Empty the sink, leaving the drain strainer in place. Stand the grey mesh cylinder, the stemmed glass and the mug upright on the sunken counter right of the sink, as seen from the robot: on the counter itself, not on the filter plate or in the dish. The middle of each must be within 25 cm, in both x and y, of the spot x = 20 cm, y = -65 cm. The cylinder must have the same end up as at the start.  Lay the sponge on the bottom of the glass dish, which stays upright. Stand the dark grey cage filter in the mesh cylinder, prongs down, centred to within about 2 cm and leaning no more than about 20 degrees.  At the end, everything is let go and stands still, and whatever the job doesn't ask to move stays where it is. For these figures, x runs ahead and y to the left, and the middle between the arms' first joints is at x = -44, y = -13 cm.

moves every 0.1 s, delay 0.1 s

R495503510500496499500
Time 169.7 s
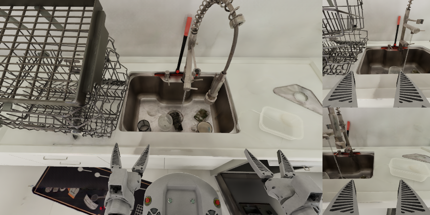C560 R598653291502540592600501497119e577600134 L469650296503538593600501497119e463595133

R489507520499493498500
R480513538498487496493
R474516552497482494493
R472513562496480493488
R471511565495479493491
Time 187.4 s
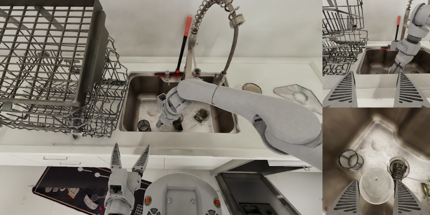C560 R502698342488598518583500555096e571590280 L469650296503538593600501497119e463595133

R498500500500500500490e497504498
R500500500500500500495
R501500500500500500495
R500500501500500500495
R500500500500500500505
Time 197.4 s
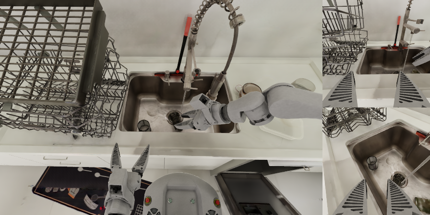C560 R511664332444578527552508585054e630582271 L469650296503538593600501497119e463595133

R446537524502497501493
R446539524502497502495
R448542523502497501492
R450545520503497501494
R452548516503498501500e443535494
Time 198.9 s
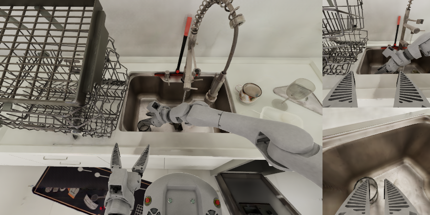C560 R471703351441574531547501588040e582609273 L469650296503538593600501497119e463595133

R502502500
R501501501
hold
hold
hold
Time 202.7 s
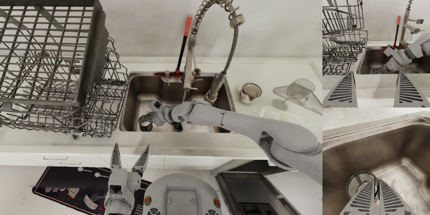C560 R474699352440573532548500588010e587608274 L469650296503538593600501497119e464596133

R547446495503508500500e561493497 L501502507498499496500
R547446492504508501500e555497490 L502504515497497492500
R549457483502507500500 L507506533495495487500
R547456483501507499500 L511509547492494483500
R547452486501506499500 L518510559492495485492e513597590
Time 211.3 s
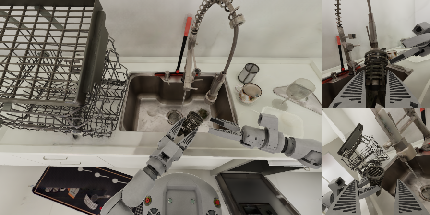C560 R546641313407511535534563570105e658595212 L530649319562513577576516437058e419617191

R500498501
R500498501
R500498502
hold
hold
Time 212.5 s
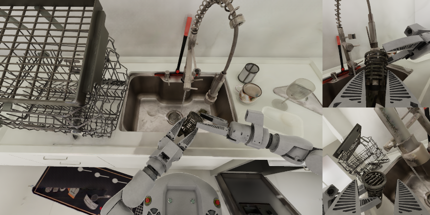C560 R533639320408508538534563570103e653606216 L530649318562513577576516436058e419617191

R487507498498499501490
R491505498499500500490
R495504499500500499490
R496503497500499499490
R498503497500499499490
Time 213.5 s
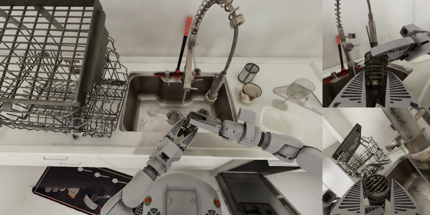C560 R529640321408507538533565569076e649613216 L530649318562513577576516436058e419616191

R499503497500499499495 L500498500
R499503497500499499495 L501498500
R499502498500499499505 L501497501
R500502498 L501497501
R500502498 L501498501
R499502498 L501498500
R499502498 L500498500
R499502498
R499502497
R500503497 L500498500500500499523
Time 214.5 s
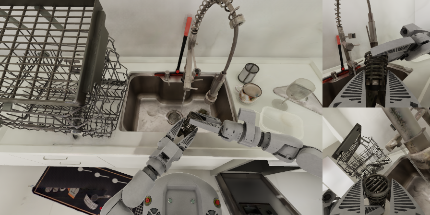C560 R529640321408508538533565569076e649613216 L529649318562513577576516436058e419616191

R500503498 L500498499500500499523
R499501498 L495501495500500500513
L490502489
L483500476
L477498466
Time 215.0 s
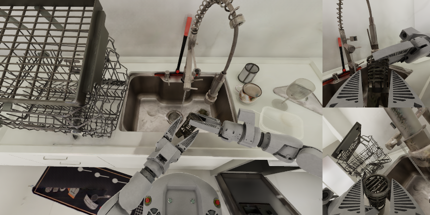C560 R529641320408508537533565569076e650613215 L525645315562511578576517437078e417611186

R511501500e500501493 L473500456
R522503501500501500500e503497490 L470500451
R541512501499503499500 L477503459497501500500
R556511505500504498500 L484506469496500500500
R563509516500505497500 L488504481e504485481
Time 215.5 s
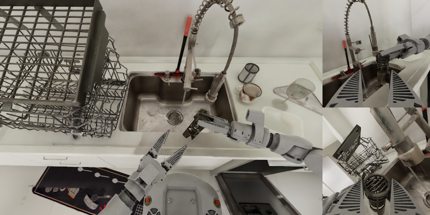C560 R543642321408509539535563569076e652610213 L512642298563512577575517436078e413594173

R562507524500506496500e504492494 L492503486e504492485
R557500537502508495500e500500498 L495503494
R549507537499509494500 L498503497
R543495547501511492500 L499503499
R540485556502513490500e497504511 L499503499
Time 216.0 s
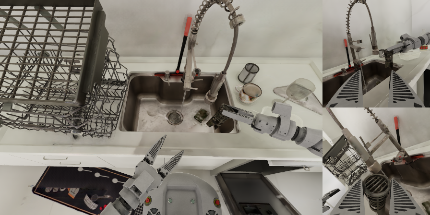C560 R570643338416517552551558564076e654605213 L510642294563513577575516436078e413590168

R535481557502514490500e494509513 L499503499
R531486554500515490500 L499503499
R531480555502515489500 L499503500
R530471556503515489500e492507524 L499502500
R530470554503516489500e489510526
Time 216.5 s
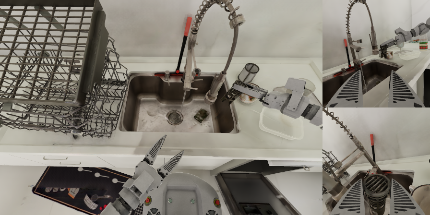C560 R587635364436530570575545549076e652606220 L510643294563513577575516436078e413590168

R530470552503517488500
R532469551503518487500
R533469549503518487500
R533470546503518487500
R533471544503518487500e477504541
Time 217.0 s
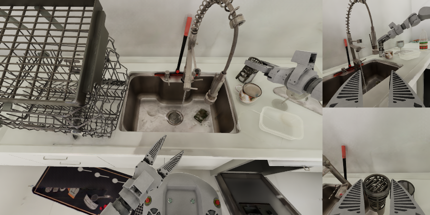C560 R608624391474540588596521519076e646608237 L510643294562513577575516436079e413590168

R531479540503518487500e473505540
R526488536501517489500
R517497527500513492500
R511502519501509494500
R506508511500506497500
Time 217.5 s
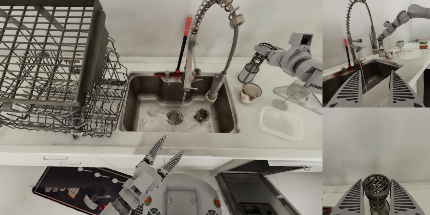C560 R621621406506541591600501493076e636610252 L510643294562513577575516436079e413590168

R504507507500504499500
R502502504
R501499502
R502498502
R502499501
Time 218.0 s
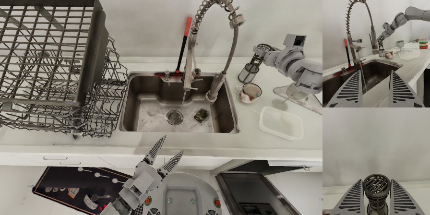C560 R622623408509542590600500490076e633611254 L510643294562513577575516436079e413590168

R500499501
hold
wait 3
R501511502
R502521503
R500530501
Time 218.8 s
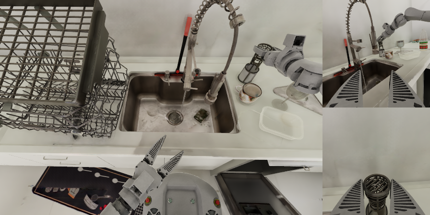C560 R623626409510541591599500489076e632612253 L510643294562513577575516436079e413590168

R499533500
R498535499
R498535498
R498532498
R498528499
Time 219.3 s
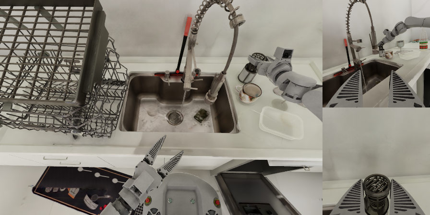C560 R623641409510541591599500489076e631617250 L510643294562513577575516436079e413590168

R498521499
R497515499e494508496
R497510499e495507497
R498508498
R500506499500499500531
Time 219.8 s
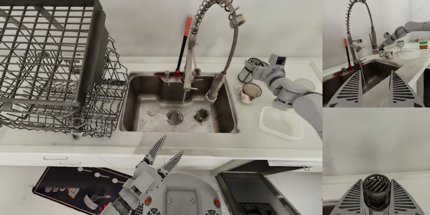C560 R623647409510541591599500489076e629620249 L510643294562513577575516436079e413590168

R500504499500500500531
R500503499500500500517
R499502499
R499502499
R499502499
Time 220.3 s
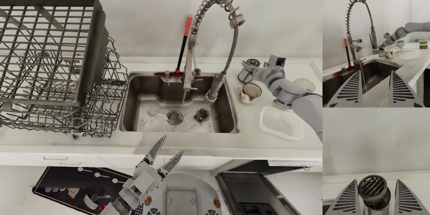C560 R623648409510541591599500489105e629620248 L510643294562513577575516436079e413590168

hold
hold
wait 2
R499494490
R498487479
R499481460498499499500
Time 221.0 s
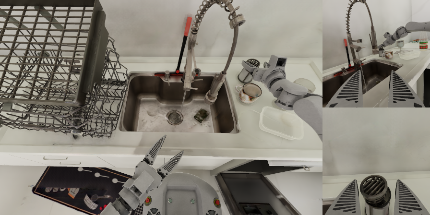C560 R622645407509540591599500490105e631619246 L510643294562513577575516436079e413590168

R499477447497497499500
R504482445494489495500
R508490447491481492500
R512494453489479491500e539455471
R512499457487479491500e526460480
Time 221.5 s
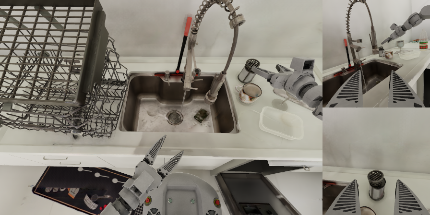C560 R622631382491547588599494514105e650606229 L510643294562513577575516436079e413590168

R507506456487479492500
R507505456488480493500
R494516452490483498500e508486479
R482522450493486504500e498518475
R464549446495495512500
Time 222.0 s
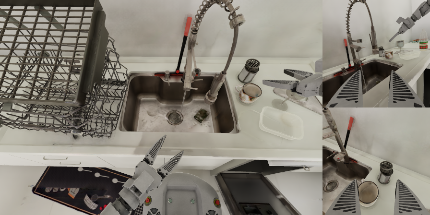C560 R619630360466560572588492548105e655597217 L510643294562513577575516436079e413590168

R456553452500503516500
R450554461502507517500
R447545471504509517500
R444539486503511515500
R444537497501513512500
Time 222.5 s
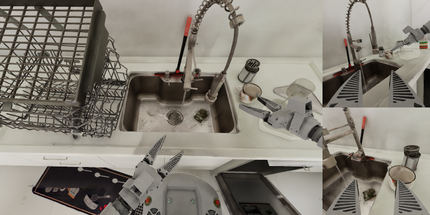C560 R596651345460547578591512540105e643621199 L510643294562513577575516436079e413590168

R448532511498515508496
R451530521496516506500e443542519
R463534529493518503500e435540533
R473541533490519501500
R484543533488519499500
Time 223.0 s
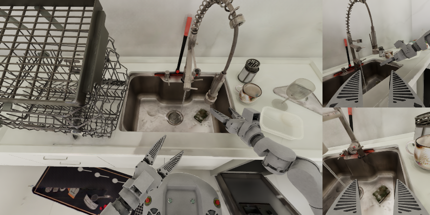C560 R571677353482554582597523507101e613640205 L510643294562513577575516436079e413590168

R490544532486519498500
R491545528485519497500
R490545524485518496500e424492549
R483548516485517495500e422483542
R472552508486516495500
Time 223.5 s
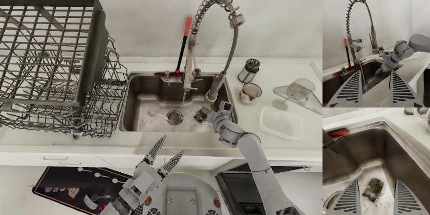C560 R570704364514574566594511468101e581642227 L510643294562513577575516436079e413590168

R472540505490513496500
R478527503494509497500e459474526
R486516502496506497500e471480517
R485511500497503499500
R495502502
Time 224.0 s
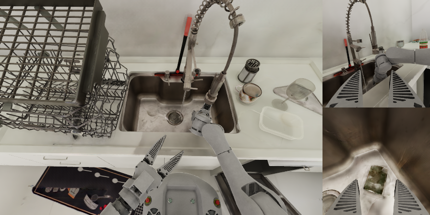C560 R562719364528580553588501453101e561632239 L510643294562513577575516436079e413590168

R498499501
hold
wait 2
R505505508500499500500
R510511516500497500500
R512516519
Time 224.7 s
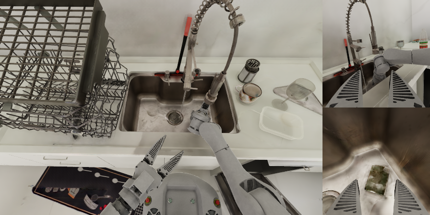C560 R563722367527580553589500455101e561630243 L510643294562513577575516436079e413590168

R512520518
R509515514500500500495
R506509511501500500495
R504505508501501500490
R503504505500501500490
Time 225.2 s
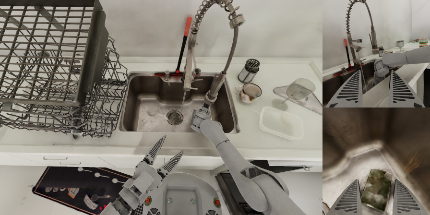C560 R567730373527580554589500455091e562626251 L510643294562513577575516436079e413590168

R500501504500500501490
R500500503500500501490
R500500502500500501490
R500501501500500501490
R500501501500500500490
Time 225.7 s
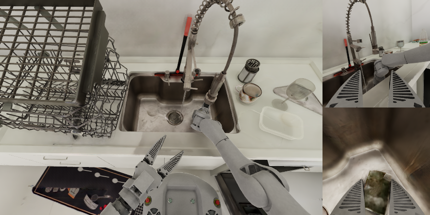C560 R567730374527580554589500455071e562624253 L510643294562513577575516436079e413590168

R501500500500500500490
R500500500500500500490
R500502499500500500495
R500502498499500500495
R500500500500500500495
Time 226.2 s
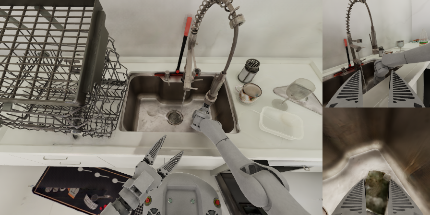C560 R567730374527580554589500455065e562625252 L510643294562513577575516436079e413590168

R500500500500500500505
R496489497
R493478493501499500500
R495467489504490502500
R497460487506481502500
R505456488506476502500e544535459
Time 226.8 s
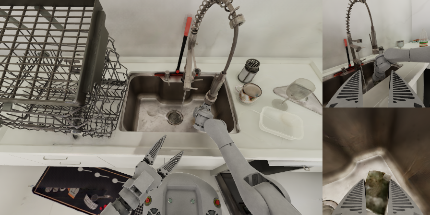C560 R564715373518577562594505466064e569633243 L510643294562513577575516436079e413590168

R510457491505475502500
R515455494504476502500
R516452496503476502500
R519447495503476501500
R521443494503476501500
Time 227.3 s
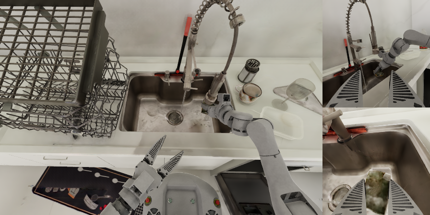C560 R568690370484572568599512511064e597638236 L510643294562513577575516436079e413590168

R525440491504476501500
R528437489504476500500e585461511
R534439484503478499500e584450504
R539440484504480499500
R544448479505481499500
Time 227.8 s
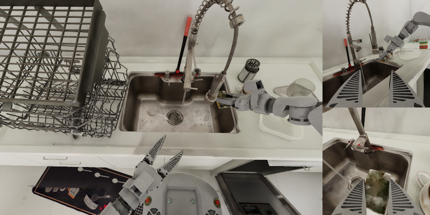C560 R578660362453567558584514552064e633621237 L510643294562513577575516436079e413590168

R551455477505482499500
R561472475504484497500
R566484474503485497500
R567499472502487496500
R567506472503489495500e508491481
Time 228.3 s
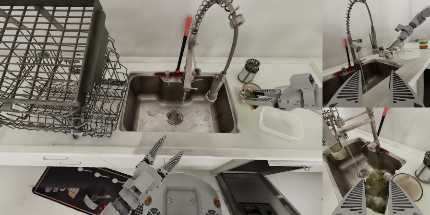C560 R606645348439564546565508575064e653601227 L510643294562513577575516436079e413590168

R562514469502491494500e504499483
R554524464499492495500
R541522470499494495500
R529516478500496495500
R517513484499498496500
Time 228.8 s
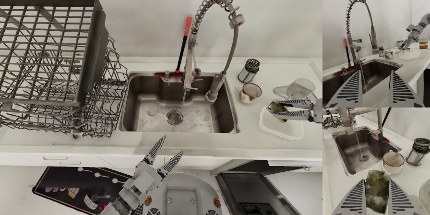C560 R629651335439568540556501583064e656598220 L510643294562513577575516436079e413590168

R511511488498499497500
R505506494e498505500
R502502498e498507501
hold
hold
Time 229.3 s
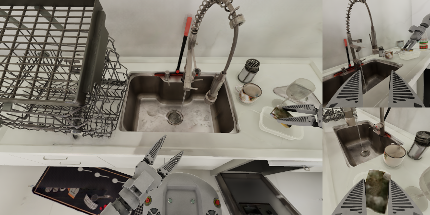C560 R633654331441571538555501584064e656599219 L510643294562513577575516436079e413590168

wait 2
R500510499500499500500
R500522497500498500500
R500527496501497500500
R500526497
R499520497
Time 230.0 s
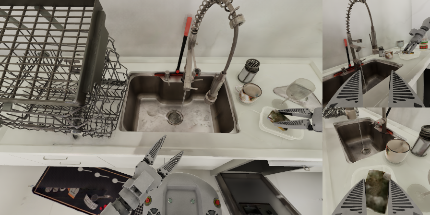C560 R633664330440571537552500585064e654602219 L510643294562513577575516436079e413590168

R500515498500499501500
R501511499
R500505501
R499503500500499500514
R499503499500499500512e502496499
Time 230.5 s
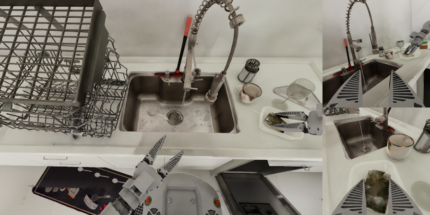C560 R633668330439571536551501586068e653605220 L510643294562513577575516436079e413590168

R500501500501500500507e503495498
R502499501
hold
hold
hold
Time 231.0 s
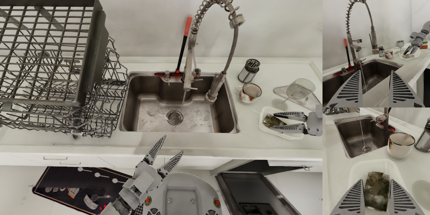C560 R633668329439571536551500586074e654604219 L510643294562513577575516436079e413590168

hold
hold
R500490500
R500480500
R501469499
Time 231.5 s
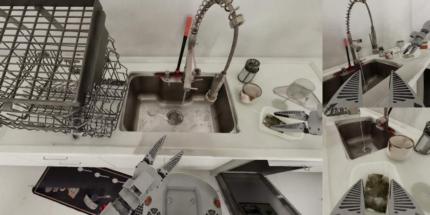C560 R633664330439570537551499586074e655602219 L510643294562513577575516436079e413590168

R501461497
R501467496
R501477496
R500485496e500497503
R500488497e499501503
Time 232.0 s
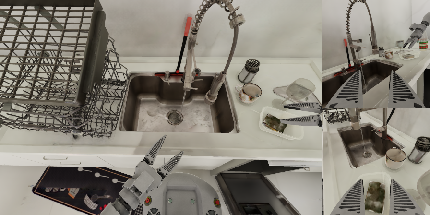C560 R633647330439570537551499586074e657595218 L510643294562513577575516436079e413590168

R500498497
R501501498
R501502498
R501502498
R501502498
R501502499
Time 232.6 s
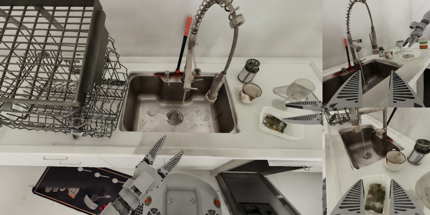C560 R633646330439570537551500586074e657595218 L510643294562513577575516436079e413590168

hold
hold
hold
hold
hold
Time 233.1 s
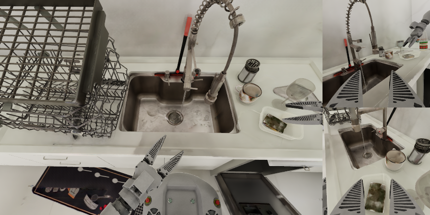C560 R633646330439570537551500586074e657595219 L510643294562513577575516436079e413590168

hold
hold
hold
hold
hold
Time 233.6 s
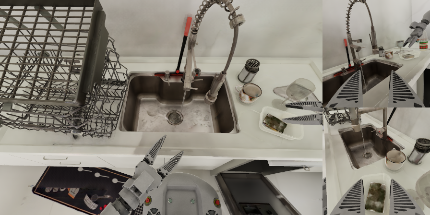C560 R633646330439570536551500586074e657595219 L510643294562513577575516436079e413590168

hold
hold
hold
hold
hold
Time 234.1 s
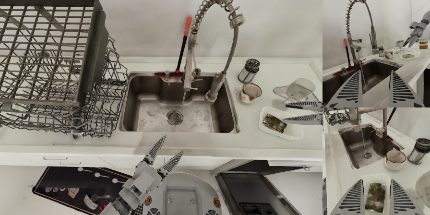C560 R633646330439570536551500586074e657595219 L510643294562513577575516436079e413590168

done
